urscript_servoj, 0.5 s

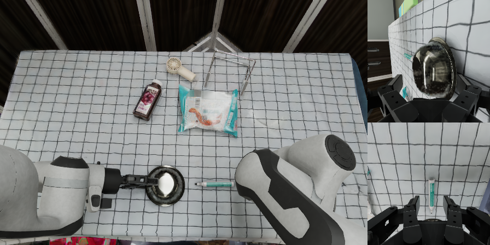R joints -1 -13 1 -163 30 145 18, 351 -214 123, -1 28 -96, -100 -4 0, 40. L joints 4 16 -4 -155 -88 122 -146, 334 74 51, 4 -86 -51, -3 51 -86, 85. Camera 233 -30 857, 37 1 -93, 4 -100 1
servoj([-0.0153, -0.2284, 0.0220, -2.8372, 0.5232, 2.5366, 0.3088]) # right
rq_move(136) # right
servoj([0.0675, 0.2859, -0.0729, -2.7007, -1.5273, 2.1268, -2.5401]) # left
rq_move(0) # left

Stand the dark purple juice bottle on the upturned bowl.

servoj([-0.0137, -0.2301, 0.0220, -2.8372, 0.5179, 2.5345, 0.3158]) # right
servoj([0.1244, 0.2132, -0.0090, -2.7274, -1.3911, 2.0797, -2.5701]) # left
rq_move(1) # left
